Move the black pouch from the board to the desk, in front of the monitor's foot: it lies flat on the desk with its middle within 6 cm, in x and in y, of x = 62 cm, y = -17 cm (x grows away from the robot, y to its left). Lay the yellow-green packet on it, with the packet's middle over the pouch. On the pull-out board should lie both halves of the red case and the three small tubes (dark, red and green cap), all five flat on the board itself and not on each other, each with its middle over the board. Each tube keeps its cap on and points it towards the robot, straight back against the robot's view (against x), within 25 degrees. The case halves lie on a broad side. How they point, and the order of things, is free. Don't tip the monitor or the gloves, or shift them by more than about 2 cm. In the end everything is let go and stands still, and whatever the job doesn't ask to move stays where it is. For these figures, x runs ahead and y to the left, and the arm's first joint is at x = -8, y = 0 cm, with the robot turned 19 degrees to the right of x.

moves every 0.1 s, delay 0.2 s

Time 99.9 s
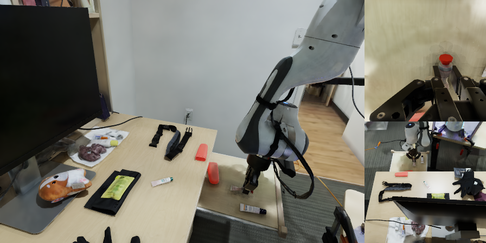C527 R566644402486599503473499404019e595482360

R499505503
R500502501
hold
R500498500
R500497499
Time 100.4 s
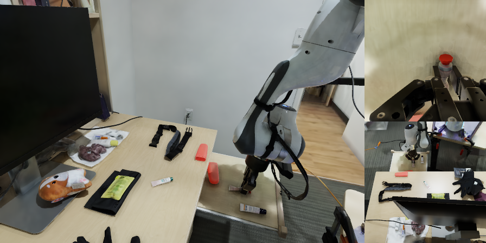C527 R565647404485599504473500404019e595484362

R500497499
R500497499
R500497499
R500497499
R500497499
R500497499
R500497499
R501498498
R501499498
R501499497
R501499497
R501499497
R501499498
hold
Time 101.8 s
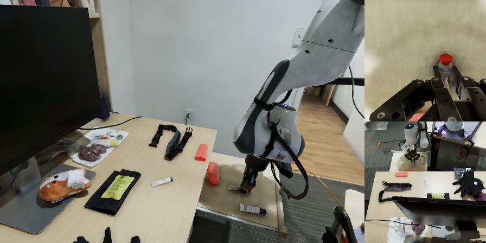C527 R565646405485599505474500404019e595484362

hold
hold
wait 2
R501501500499500500527
R500501500499500500527
R500501500500500500527
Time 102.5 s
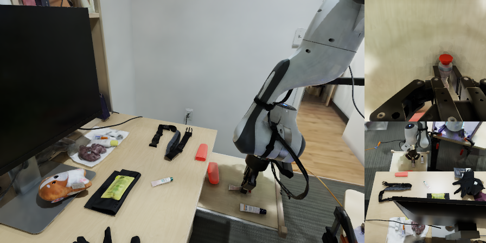C527 R565646404485599504474500404019e595484362

R499500501500500500519
R499500501500500500510
hold
hold
hold
